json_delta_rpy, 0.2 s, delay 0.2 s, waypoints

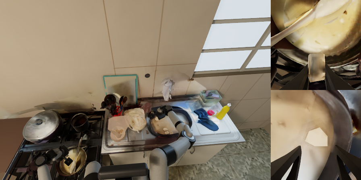R 540 -291 166, 13 6 -99, 90 41 14, 51. L 280 502 137, 23 9 -97, -74 66 -12, 23. Camera -129 -46 1221, 70 -4 -71, -8 -100 -2

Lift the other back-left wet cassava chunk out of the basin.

{"right": {"position": {"x": 0.8, "y": 1.6, "z": -26.6}, "rotation": {"roll": 0.0, "pitch": 0.7, "yaw": -0.3}, "grip": 0.63}, "left": {"position": {"x": 5.8, "y": 2.0, "z": -34.2}, "rotation": {"roll": -0.7, "pitch": -0.3, "yaw": 0.0}, "grip": 0.00}}
